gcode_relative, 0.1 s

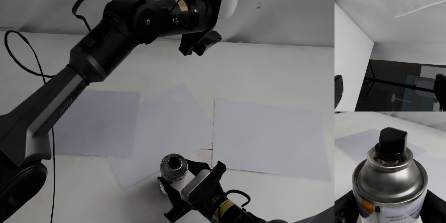R 254 3 94, 62 73 -29, 76 -65 0, 60. L 481 -72 351, 63 -66 -40, 24 -33 91, 98. Camera 15 -8 725, 53 6 -85, 10 -99 0

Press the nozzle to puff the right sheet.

T1 G91 G1 X-0.4 Y0.3 Z0.0 A0.0 B0.0 C0.0 S19.4
T2 G91 G1 X0.0 Y0.0 Z0.0 A0.0 B0.0 C0.0 S99.8
